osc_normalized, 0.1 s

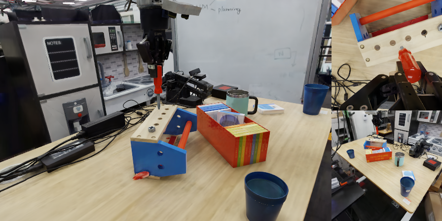R 705 135 251, 0 2 -100, -13 99 2, 24. Camera 302 567 360, 61 -70 -36, -76 -64 -5

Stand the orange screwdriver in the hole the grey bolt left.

[-0.008, 0.015, -0.022, 0.000, 0.000, 0.000, 1.00]
